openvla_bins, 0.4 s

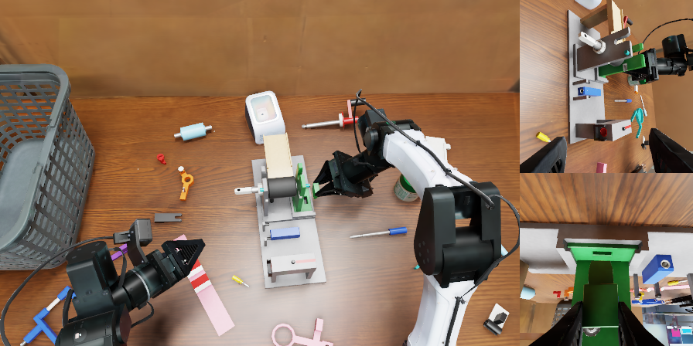R 143 36 860, -65 42 63, 11 88 -47, 25. L -129 147 678, 64 -35 69, 53 -45 -72, 60. Camera 866, -1 -48 -88

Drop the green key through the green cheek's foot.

124 132 135 129 129 128 40 128 128 128 128 128 128 154
